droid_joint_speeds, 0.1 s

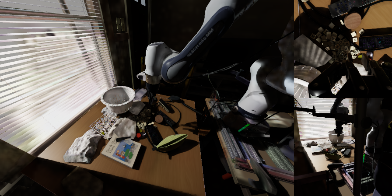R joints 6 15 -1 -129 1 146 -25, 545 58 194, 2 2 -100, -51 86 1, 27. Camera 459 493 601, 20 -75 -63, -97 -26 1

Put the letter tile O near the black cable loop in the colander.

[-0.05, 0.20, 0.08, -0.11, 0.00, 0.26, -0.49, 0.69]
